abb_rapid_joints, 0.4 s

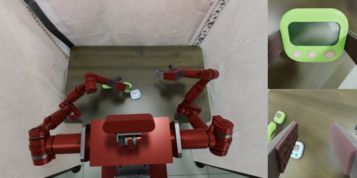R joints 132 -98 -65 -105 32 127 -12, 412 -189 179, 35 65 -67, 43 -75 -51, 38. L joints -118 -92 145 -114 -37 93 -46, 346 27 107, 4 -60 -80, -48 -71 51, 68. Camera -16 -18 1202, 30 0 -95, -4 -100 -1
T_ROB_R: MoveAbsJ [131.8,-97.8,-65.2,-104.9,31.6,126.6,-12.4], vmax, fine, tool0;
T_ROB_R: g_MoveTo 37.6;
T_ROB_L: MoveAbsJ [-117.9,-92.2,145.2,-114.3,-37.4,92.9,-46.0], vmax, fine, tool0;
T_ROB_L: g_MoveTo 68.5;

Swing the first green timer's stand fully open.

T_ROB_R: MoveAbsJ [131.3,-97.1,-66.7,-102.2,35.7,122.6,-16.1], vmax, fine, tool0;
T_ROB_L: MoveAbsJ [-118.4,-90.7,142.8,-112.8,-41.0,88.9,-37.7], vmax, fine, tool0;
T_ROB_L: g_MoveTo 54.1;
